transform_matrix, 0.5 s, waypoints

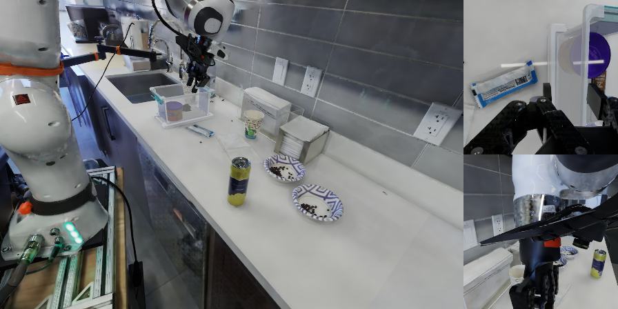R 414 412 197, -28 23 -93, -23 93 30, 44. Camera 188 -511 514, 36 74 -56, 92 -38 9
matrix: -0.931 -0.227 -0.285 0.414 -0.297 0.926 0.234 0.412 0.210 0.303 -0.930 0.197; gripper: 0.044

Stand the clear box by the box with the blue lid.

matrix: -0.909 -0.240 -0.341 0.423 -0.325 0.921 0.216 0.452 0.262 0.307 -0.915 0.192
